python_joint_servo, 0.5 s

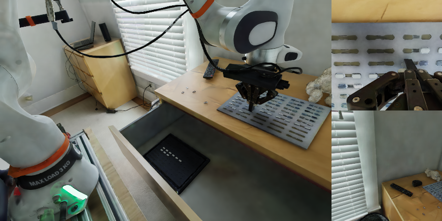R joints -23 31 6 -112 -6 143 -17, 591 -186 23, 0 -1 -100, -6 100 -1, 0. Camera 121 -403 407, 40 69 -60, 79 -60 -16
arm.servo_j([-0.404, 0.545, 0.105, -1.950, -0.102, 2.502, -0.304])
arm.gripper.move(0.000)

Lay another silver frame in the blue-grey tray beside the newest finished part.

arm.servo_j([-0.416, 0.427, 0.180, -2.056, -0.131, 2.476, -0.553])
arm.gripper.move(0.027)
